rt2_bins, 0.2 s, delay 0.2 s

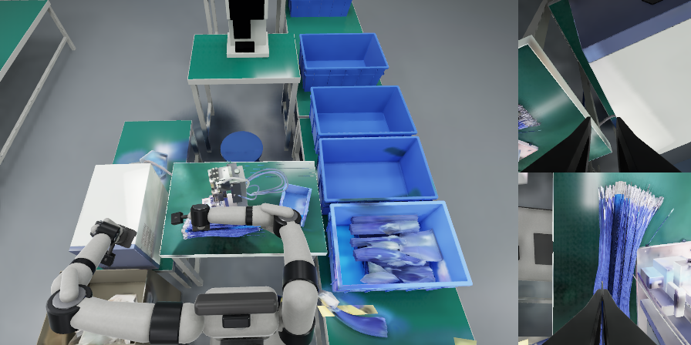R 361 180 167, 7 16 -98, 99 10 9, 1. L 310 465 187, 29 14 -95, 32 92 24, 20. Camera -90 -46 1288, 53 -2 -85, -3 -100 0

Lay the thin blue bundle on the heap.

0 133 140 110 119 112 124 255 128 128 128 128 128 128 196
